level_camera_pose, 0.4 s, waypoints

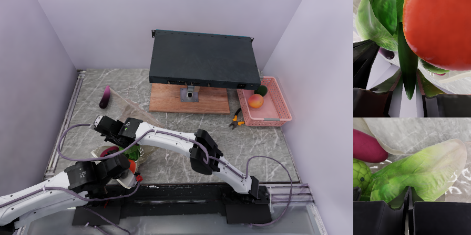R -214 761 341, -41 83 38, 40 -21 89, 0. L -243 759 272, 11 78 61, -46 59 -67, 17. Camera 855, 2 86 52, 100 -2 0
R447690335459583538540479589000 L439690318511578561454559433017

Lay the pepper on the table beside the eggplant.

R448693336462584538540478589000 L434684317511578561452558434000
